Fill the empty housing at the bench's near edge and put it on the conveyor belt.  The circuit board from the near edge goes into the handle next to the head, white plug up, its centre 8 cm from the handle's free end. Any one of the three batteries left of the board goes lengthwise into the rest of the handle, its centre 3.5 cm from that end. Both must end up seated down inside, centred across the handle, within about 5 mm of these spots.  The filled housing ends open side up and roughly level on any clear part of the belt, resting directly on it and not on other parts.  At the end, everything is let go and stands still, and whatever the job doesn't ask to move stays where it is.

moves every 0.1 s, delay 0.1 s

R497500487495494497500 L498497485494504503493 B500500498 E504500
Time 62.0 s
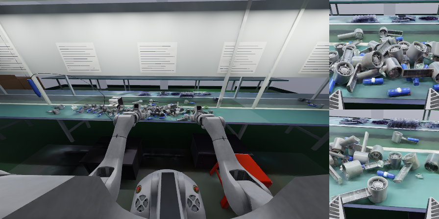C528 R567617440500549587600497502119e557593284 L451614442502544590600496500119e440592286 E500527

R495501473490489493500 L496494471489507505493
R495500463486485490491 L492488459484510508485
R495500458484482489491 L489488451485514509489
R502497475491489493500 L489487471489507507500
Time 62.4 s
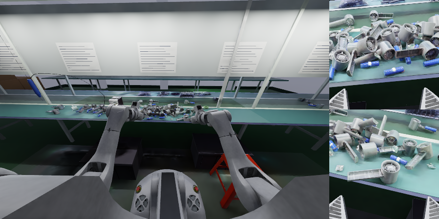C528 R563619428490562577597490521112e567593285 L452612429510558581599501487103e431587289 E500527

R506497475494489493496 L480492466484506511490e410412519
R498499480493492495495 L484493472485504509490e429419520
R503500472488492490500e589448526 L473489453479507512495e426395521
R503499460482489486494e593422537 L465485436474510515489e427366520
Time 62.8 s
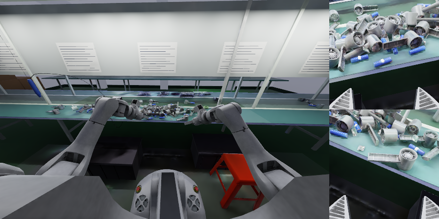C528 R560619419482570569592487537105e585589289 L455610422515566574597505476089e412573292 E500527

R506499443476484482494e597397543 L457481423469513518489e436344519
R515498427471482479491e590378547 L446476413466513520484e450329516
R527497417468483476494e575364547 L432470409465512521490e468319509
R539493412467485475490e555356546 L423462411466509520484e489318501
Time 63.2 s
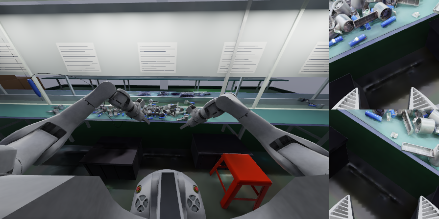C528 R546622407478583552580484558093e601571299 L461611406517583553588511454069e400543301 E500527

R546485415468488474494e532356543 L426457410466508518489e510323495
R543480418468489475491e508360540 L430454405465509517484e533326491
R536477419469489475494e485365539 L432451400464509518490e550336488
R529474425471489476491e468376536 L431447402465509519486e560352485
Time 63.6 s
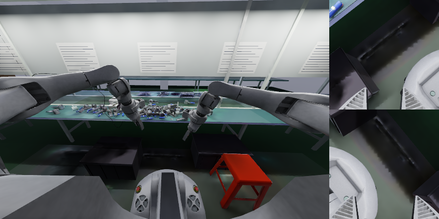C528 R547626382490597521563490577080e608541312 L456610387510596528577510437046e402509307 E500527

R524472435475489477495e454391531 L429443409467509520492e565372483
R518471458483491482495e456418522 L433443426473506518492e560397481
R506474483492493488500e464449513 L443448443480504516500e552422481
R497487499499496495500 L461458467489502511500e536449484
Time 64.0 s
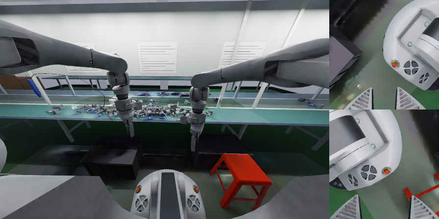C528 R553621358512599490551502586071e597512322 L444604362497600496567499426031e415481307 E500527

R499496502 L485472493498501505500e517475490
L499490502
L501498501
hold
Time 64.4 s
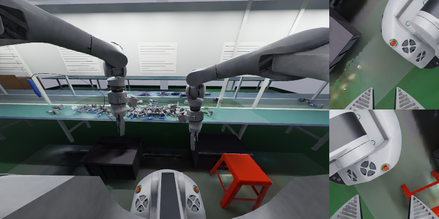C528 R552619358515598490549501587070e593508323 L438595357490599490567499425030e423470304 E500527

hold
B505500500
B510500500
B515500500
B519500500
B520499500
B521499500
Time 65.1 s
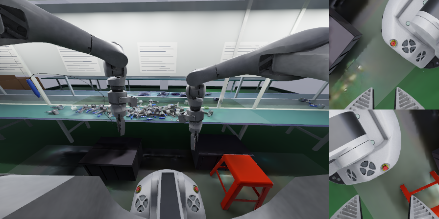C528 R552619359515598490549501587070e593508324 L438595358490599490566499425030e423470304 E500527

B521499500
B521499500
B521499500
B521499500
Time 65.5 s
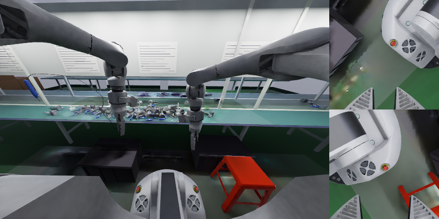C527 R555616359515598490550501587070e596505324 L441591358490599490566499425030e426467304 E500527

B521498500
B522498500
B522498500
B522498500
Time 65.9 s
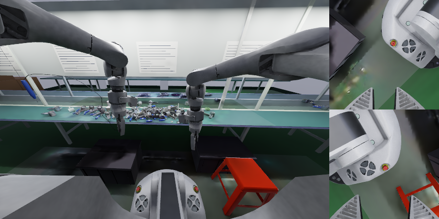C528 R550619359515598490550501587070e590508323 L435595358490599490566499425030e420470305 E500527

B522498500
B521498500
B521498500
B521498500
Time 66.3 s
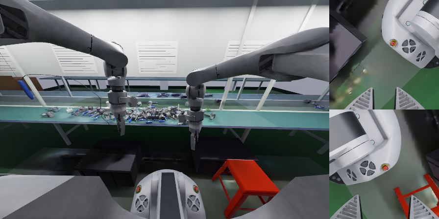C528 R551619360515598490550501587070e591508324 L436594359490599490566499425030e421470305 E500527

B521498500
B521498500
B521497500
B521497500
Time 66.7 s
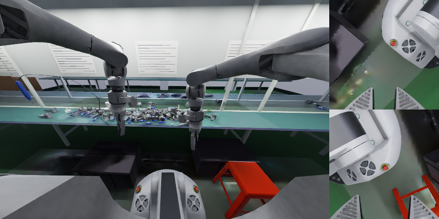C527 R550618357515598490550501586070e590507321 L435594357490599490566499425030e420469303 E500527

B521497500
B521497500
B521498500
B522498500
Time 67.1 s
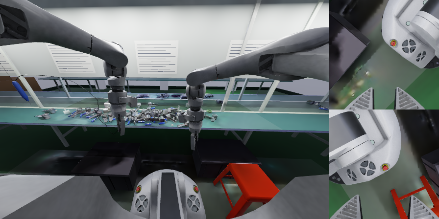C528 R550619359515598490549501587070e591507324 L435594358490599490566499425030e421470304 E500527

B522498500
B522498500
B522498500
B521498500
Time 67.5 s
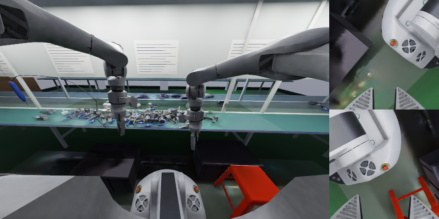C527 R549619357515598490550501586070e589508321 L434595357490599490566499424030e419470304 E500527

B521497500
B521497500
B521497500
B521497500
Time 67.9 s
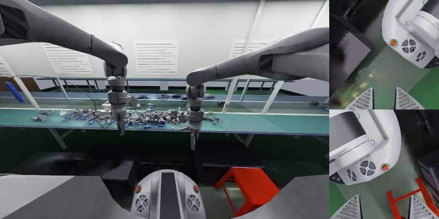C528 R549619356515598490549501587070e590507321 L435594355490599490567499425030e420470301 E500527

B521498500
B521498500
B521498500
B521498500
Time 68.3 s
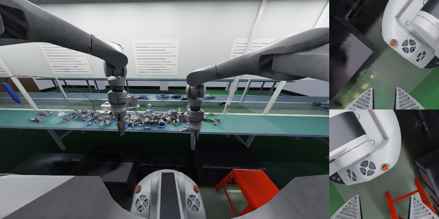C527 R550619360515598490549501587070e591507324 L435594358490599490567499425030e421470304 E500527

B522498500
B522498500
B522497500
B521497500
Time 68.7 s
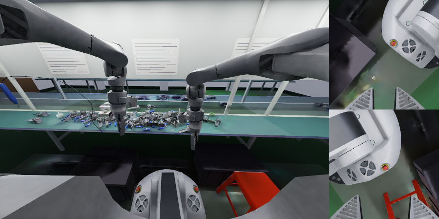C529 R549621357515598491549501587070e590510321 L434597355490599490567499426030e420473301 E500527

B521497500
B521498500
B521498500
B521498500
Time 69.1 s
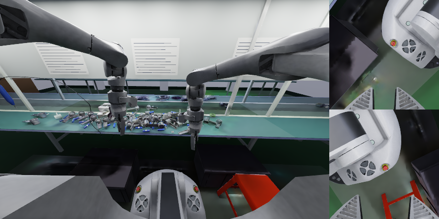C527 R549616362515598490549501587070e590504327 L435591361490599490567499425030e420467307 E500527

B521498500
B521498500
B522497500
B522497500
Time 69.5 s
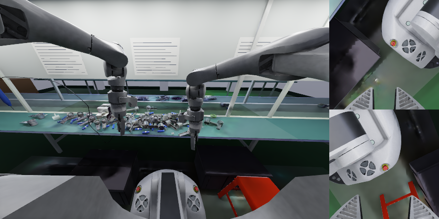C528 R552618360515598490550501586070e592507324 L437594360490599490566499425030e422469306 E500527

B522497500
B522497500
B521498500
B521498500
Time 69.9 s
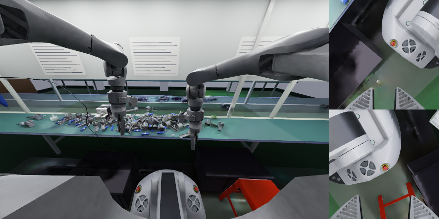C528 R551619357515598490550501587070e591507321 L436594357490599490566499425030e421470303 E500527

B521498500
B521498500
B521498500
B521498500
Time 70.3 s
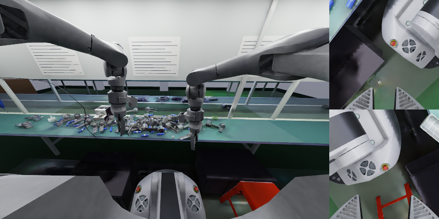C528 R549618355515598490550501587070e590506320 L434593355490599490566499425030e419469301 E500527

B521497500
B521497500
B522497500
B522498500
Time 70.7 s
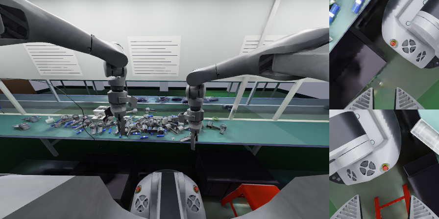C528 R551620358515598490550501587070e591509322 L436596358490599490566499425030e421471304 E500527

B522498500
B521498500
B521498500
B521498500
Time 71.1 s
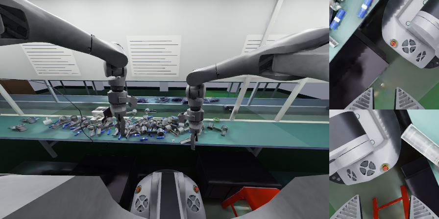C528 R547618357515598490551501586070e587507321 L432594357490599490565499424030e417469303 E500527

B521497500
B521497500
B521497500
B522498500
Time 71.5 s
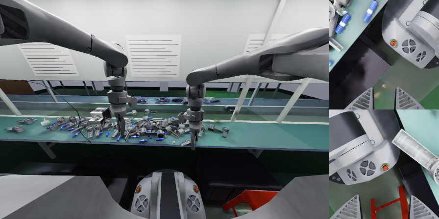C527 R549619359515598490550501587070e589507323 L434594359490599490566499425030e419470305 E500527

B522498500
B522498500
B521498500
B521498500
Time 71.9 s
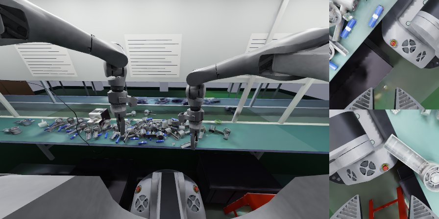C528 R547620358515598490550501587070e588509322 L433596357490599490566499425030e418471303 E500527

B521497500
B521497500
B521497500
B521498500
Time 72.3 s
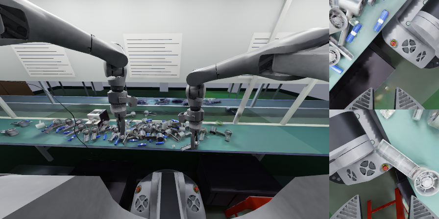C528 R552618359515598490550501587070e592507323 L437594358490599490566499425030e422470305 E500527

B521498500
B522498500
B522498500
B522498500
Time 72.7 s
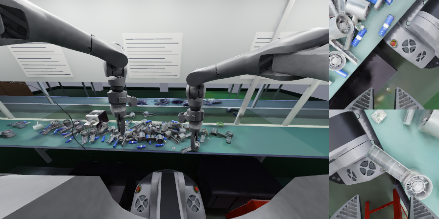C528 R551620358515598490549501587070e592509323 L437595357490599490567499425030e422471303 E500527

B521498500
B521497500
B521497500
B521497500
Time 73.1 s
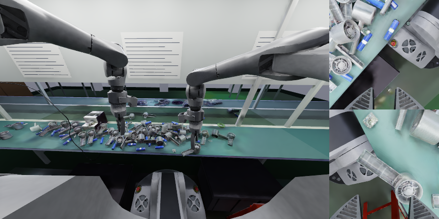C528 R552624360515598490550501586070e593513324 L438600360490599490566499425030e422475306 E500527

B521497500
B522498500
B522498500
B522498500
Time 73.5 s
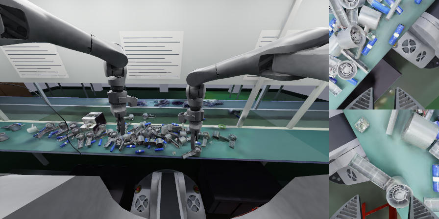C528 R554619356515598490549501587070e595507320 L440594354490599490567499425030e425470300 E500527

B521498500
B521498500
B516498500
B511498500
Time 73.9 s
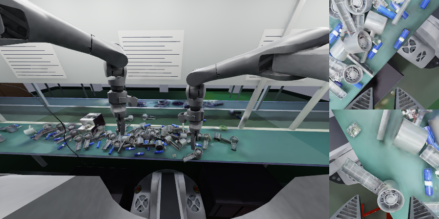C527 R553617360515598490550501587070e593505324 L438592359490599490566499425030e423468305 E500527

B507498500
hold
hold
hold
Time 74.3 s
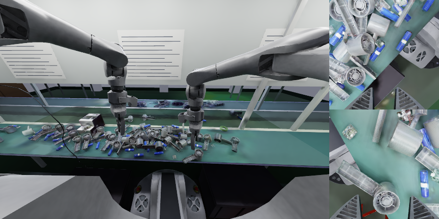C527 R553614359515598490551501586070e593502323 L438589360490599490565499424030e422465306 E500527

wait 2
R484505498500489502491
R469509496500479504491
R451514490499470507483
R444516490500464508487e484487503
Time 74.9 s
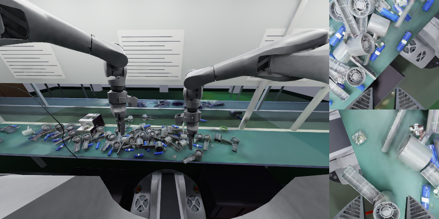C527 R545616360514599494533501595056e591503324 L438589360490599490565499424030e422465306 E500527

R443520488500463507482e481489504
R443518493501464507489
R461527492500475505492
R478534491499486503500
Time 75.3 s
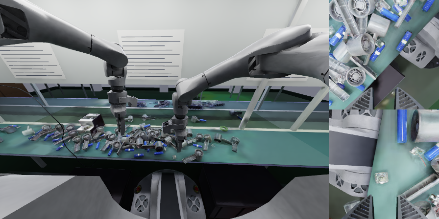C527 R523624359506600500485501599033e584501326 L438589360490599490565499424030e422465306 E500527

R491531494499495501500
R496525497
R499514498
R499506498
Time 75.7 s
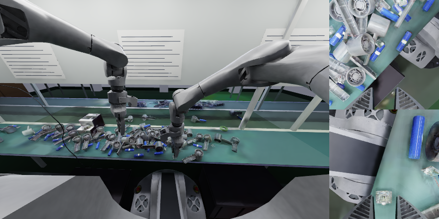C527 R520634357504600500477501597032e582507327 L438589360490599490565499424030e422465306 E500527

R498502500
R498501500
Re503505500
Re503505500
R500500498
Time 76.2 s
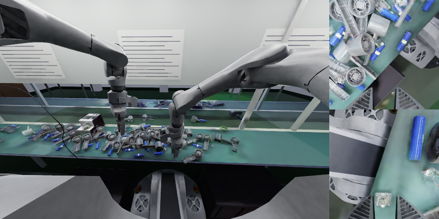C527 R519635357504600500476501597032e582508327 L438589360490599490565499424030e422465306 E500527

hold
hold
hold
hold
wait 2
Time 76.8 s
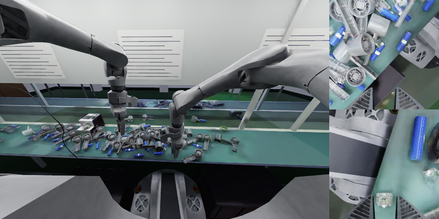C527 R519635357504600500477501597032e582509327 L438589360490599490565499424030e422465306 E500527

R501503499
R501505499
R501505500
R502505501
R502507502
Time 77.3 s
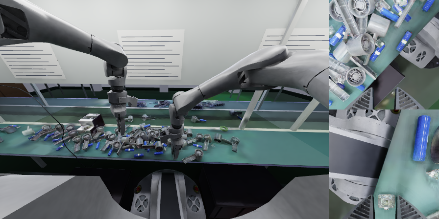C527 R519636356504600499476501597032e582510327 L438589360490599490565499424030e422465306 E500527

R502506502
R501504501
R500503501
R500504501
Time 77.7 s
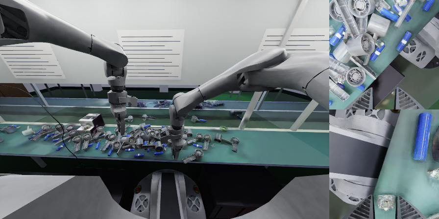C527 R520638356504600500477501597032e582511328 L438589360490599490565499424030e422465306 E500527

R501504501
R501503501
R500502502
R500501502
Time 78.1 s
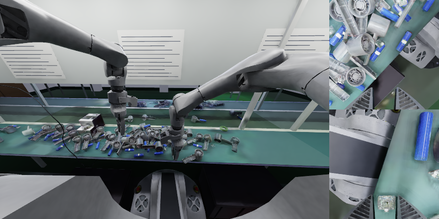C527 R520638356504600500477501597032e582511328 L438589360490599490565499424030e422465306 E500527

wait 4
R501500501
R502500502
R502500502500499500495
R502500502500499500495
R502500500500500500494
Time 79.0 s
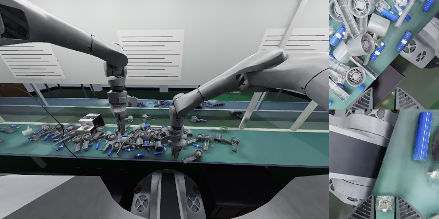C527 R520639357504600500476501597028e582511328 L438589360490599490565499424030e422465306 E500527

R502500500500501500494
R501500500500501500494
R501500500500500500495
R501500500500500500495
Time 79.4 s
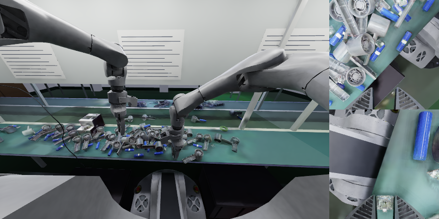C527 R520639357504600500476501597024e582511327 L438589360490599490565499424030e422465306 E500527

R501500500500500500507
hold
hold
hold
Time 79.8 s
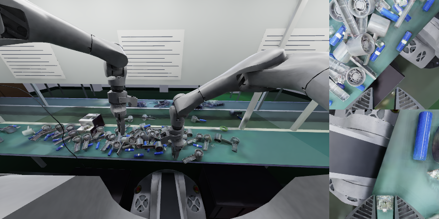C527 R520639357504600500476501597024e583511327 L438589360490599490565499424030e422465306 E500527

R501486500
R501473500
R509461500500499500500
R516456499500498500500
R537472497501494500500
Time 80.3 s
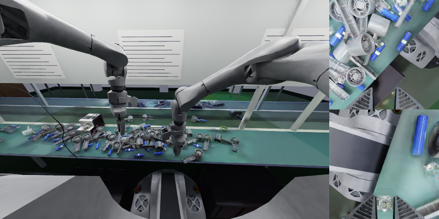C527 R523628356504600499474502597024e587504325 L438589360490599490565499424030e422465306 E500527

R553490494501491501500
R551497491499492501500e550494473
R542497493500493501500e542498474
R531500494500496501500
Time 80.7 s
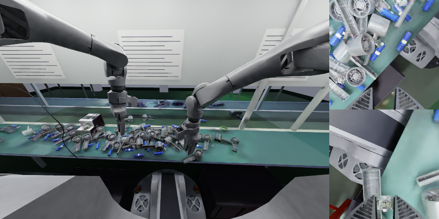C527 R542625354505600501463501593024e602497317 L438589360490599490565499424030e422465306 E500527

R520498496500497501500
R509497499
R501498499
R499498500
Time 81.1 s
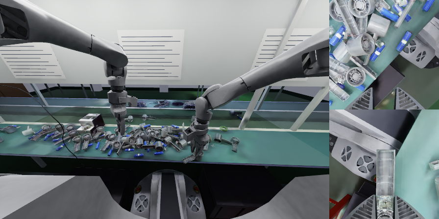C527 R550625352504600501460501591024e609497312 L438589360490599490565499424030e422465306 E500527

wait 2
R499505500499500500509
R499512501
R499514500
R498512500
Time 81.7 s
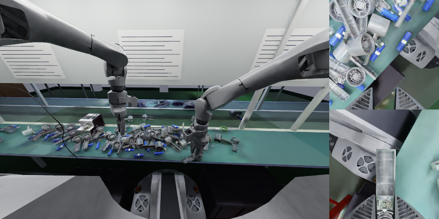C527 R550628352504600500460502592025e609498312 L438589360490599490565499424030e422465306 E500527

R498509500
R499508501
R499504501
R499502501
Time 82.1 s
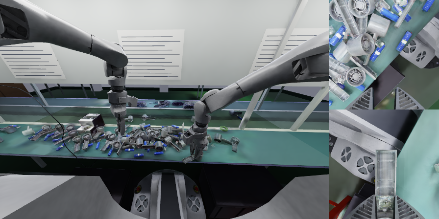C527 R550631352504600500460502591025e608500313 L438589360490599490565499424030e422465306 E500527

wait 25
R500500499
hold
hold
hold
hold
hold
R500500500500500500514
R500500500500500500514
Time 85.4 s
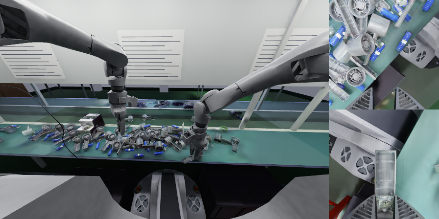C527 R549631352504600500459501591027e608500313 L438589360490599490565499424030e422465306 E500527

R500499500500500500509
hold
hold
hold
